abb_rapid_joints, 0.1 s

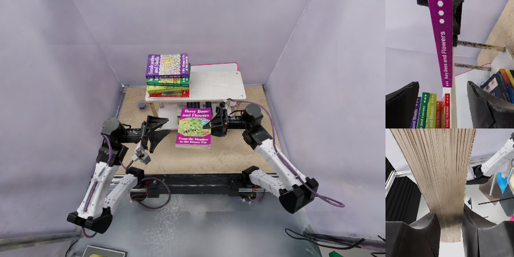R joints 27 54 51 4 -63 101, 138 -51 393, 2 100 -1, -19 0 -98, 22. L joints -16 35 50 -13 71 78, 143 107 396, 5 -100 -1, -18 0 -98, 65. Camera -176 -3 952, 49 1 -87, 0 -100 -1
T_ROB_R: MoveAbsJ [26.5,53.8,50.7,4.0,-62.8,101.2], vmax, fine, tool0;
T_ROB_R: g_MoveTo 22.4;
T_ROB_L: MoveAbsJ [-16.2,35.4,50.4,-13.3,71.2,78.5], vmax, fine, tool0;
T_ROB_L: g_MoveTo 64.8;

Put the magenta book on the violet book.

T_ROB_R: g_MoveTo 0.0;
T_ROB_L: MoveAbsJ [-20.5,36.2,50.3,-12.5,66.7,78.9], vmax, fine, tool0;
T_ROB_L: g_MoveTo 66.2;
